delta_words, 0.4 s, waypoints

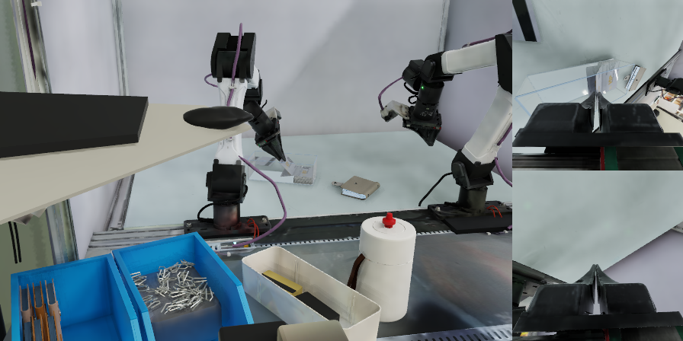R 497 410 1361, -1 92 38, 20 -37 91, 0. L 77 468 1392, 58 80 15, 81 -55 -21, 3. Camera 534, 0 35 94, 100 0 0

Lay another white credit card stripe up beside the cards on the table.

R right 0 L left 1 up 19 near 2 ccw 1 tipleft 2 close 3
